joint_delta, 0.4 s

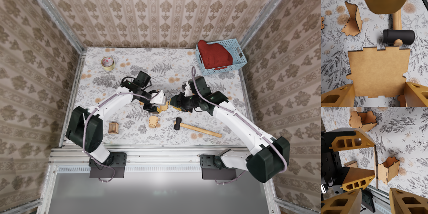R joints 31 86 65 -37 -32 51, 270 -44 175, 11 68 -72, -15 -71 -69, 28. L joints -30 104 73 -42 42 64, 284 20 122, -14 -70 -70, -98 18 2, 52. Camera 23 21 850, 33 0 -94, 2 -100 1

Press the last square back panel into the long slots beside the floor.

R500501493512503500499 L500500500500500498489
